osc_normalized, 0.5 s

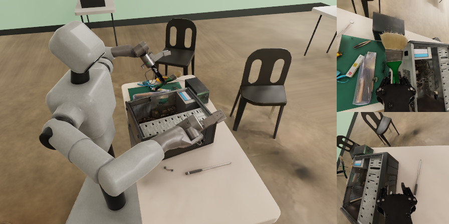R 498 22 199, 19 63 -75, 52 -71 -46, 47. L 270 487 180, 54 -7 -84, 41 -85 34, 25. Camera 440 -727 959, -9 76 -64, 99 11 -1

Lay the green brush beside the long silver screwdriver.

[-0.157, 0.371, 0.429, 0.523, -0.023, 0.025, -0.36, 0.339, -0.259, 0.482, -0.288, -0.398, -0.222, 1.00]
